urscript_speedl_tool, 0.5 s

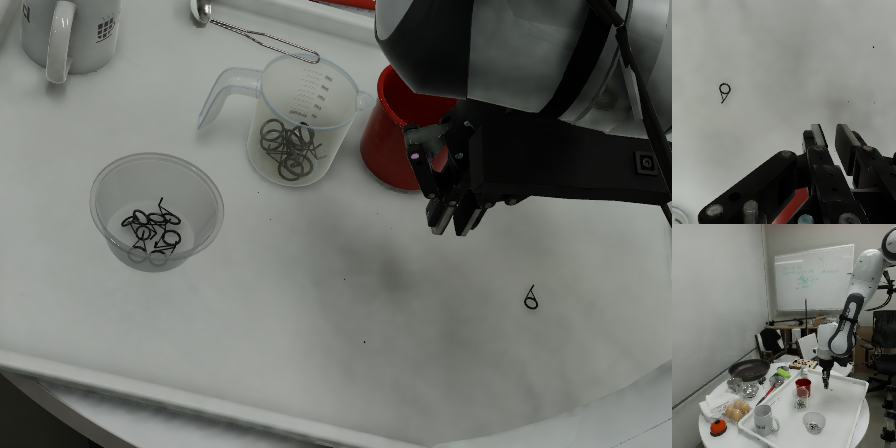R 259 615 524, 0 100 -1, -99 0 -12, 16. Camera 705, 21 76 61, 97 -26 0

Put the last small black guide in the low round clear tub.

speedl(in_tool([0.004, -0.127, 0.028, 0.00, 0.00, 0.25]), a=5)
rq_move(209)
